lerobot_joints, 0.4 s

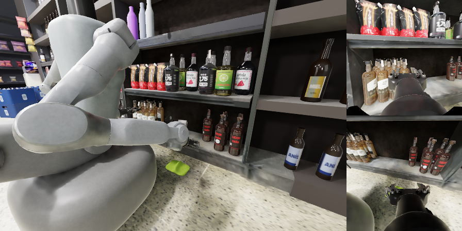R joints -107 76 56 114 8 -14 -32, 300 -342 127, 78 20 -59, 27 -96 3, 97. L joints 74 -34 13 -104 -29 -35 -35, 449 234 239, 98 -18 1, -18 -98 0, 48. Camera -320 -655 517, 79 54 -29, 56 -83 0
{"right_j1.pos": -107.3, "right_j2.pos": 76.1, "right_j3.pos": 56.1, "right_j4.pos": 114.4, "right_j5.pos": 8.1, "right_j6.pos": -14.3, "right_j7.pos": -32.0, "right_grip.pos": 100, "left_j1.pos": 73.5, "left_j2.pos": -34.0, "left_j3.pos": 13.2, "left_j4.pos": -103.9, "left_j5.pos": -29.2, "left_j6.pos": -35.0, "left_j7.pos": -35.4, "left_grip.pos": 49}

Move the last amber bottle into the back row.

{"right_j1.pos": -107.3, "right_j2.pos": 76.1, "right_j3.pos": 56.1, "right_j4.pos": 114.4, "right_j5.pos": 8.1, "right_j6.pos": -14.3, "right_j7.pos": -32.0, "right_grip.pos": 100, "left_j1.pos": 77.1, "left_j2.pos": -33.9, "left_j3.pos": 11.6, "left_j4.pos": -104.7, "left_j5.pos": -28.1, "left_j6.pos": -35.4, "left_j7.pos": -35.9, "left_grip.pos": 50}
